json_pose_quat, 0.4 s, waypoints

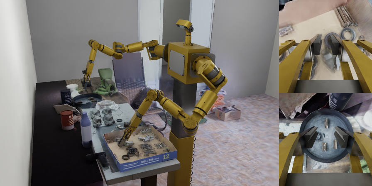R 667 -471 156, 31 0 -95, 1 -100 0, 43. L 569 324 25, 47 -18 -86, -34 -94 0, 20. Camera 936 1678 869, -32 -88 -34, -94 34 0
{"right": {"position": [0.667, -0.471, 0.156], "rotation": [0.001, 0.987, 0.004, 0.158], "gripper": 0.043}, "left": {"position": [0.569, 0.324, 0.025], "rotation": [0.048, 0.951, -0.166, 0.257], "gripper": 0.020}}

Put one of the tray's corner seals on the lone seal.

{"right": {"gripper": 0.044}, "left": {"gripper": 0.006}}
